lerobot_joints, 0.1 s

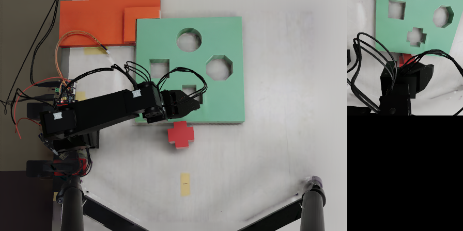R joints -13 8 -16 94 -96, 137 31 95, 9 2 -100, 99 12 9, 50. Camera 170 -44 542, -6 15 -99, 100 -1 -6
{"j1.pos": -12.7, "j2.pos": 7.6, "j3.pos": -16.1, "j4.pos": 94.4, "j5.pos": -95.6, "grip.pos": 66}

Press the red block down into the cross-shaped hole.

{"j1.pos": -9.7, "j2.pos": 7.3, "j3.pos": -12.2, "j4.pos": 90.9, "j5.pos": -94.0, "grip.pos": 66}
